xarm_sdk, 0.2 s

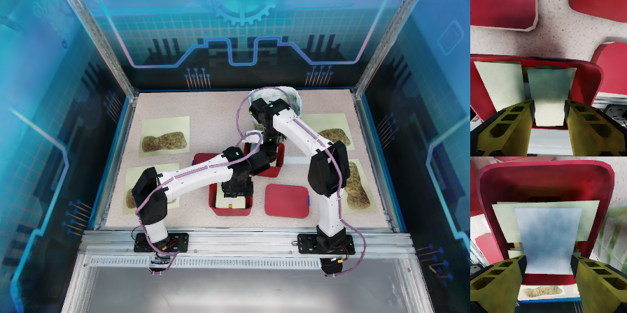R 328 -103 128, -1 -1 -100, 99 -14 -1, 63. L 153 15 124, -1 2 -100, 3 -100 -2, 42. Camera -155 -9 975, 48 4 -88, 1 -100 -4
right.set_servo_cartesian([328.4, -102.9, 127.7, -179.5, 0.6, 81.8])
right.set_gripper_position(573)
left.set_servo_cartesian([153.4, 14.8, 124.0, -179.0, 0.8, 2.0])
left.set_gripper_position(385)

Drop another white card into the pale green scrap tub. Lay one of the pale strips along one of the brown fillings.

right.set_servo_cartesian([327.2, -102.2, 137.0, -180.5, -0.2, 81.8])
right.set_gripper_position(497)
left.set_servo_cartesian([154.2, 13.7, 132.8, -181.5, -0.5, 2.0])
left.set_gripper_position(306)
